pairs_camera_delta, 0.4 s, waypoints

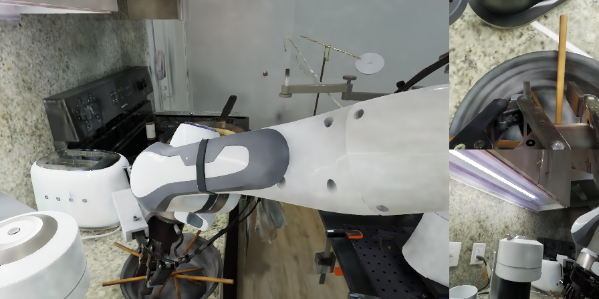R -167 274 573, -36 92 17, -48 -34 81, 44. Camera 491, 0 -91 -41

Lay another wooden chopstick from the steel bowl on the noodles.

position x=-13 y=-2 z=+3 rotation rx=+0.1 ry=-0.7 rz=+1.8 grip=-1
